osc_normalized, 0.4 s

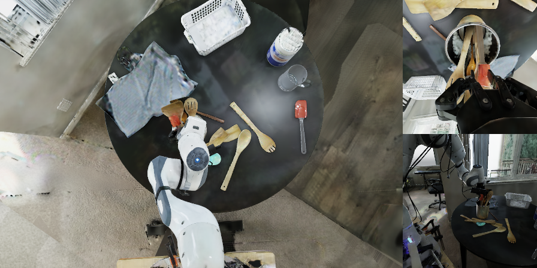R 693 14 219, 38 17 -91, -40 92 1, 37. Camera 578 -54 1390, 7 -1 -100, -5 -100 0

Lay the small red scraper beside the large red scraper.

[-0.043, 0.038, -0.027, -0.032, 0.005, 0.024, 0.25]
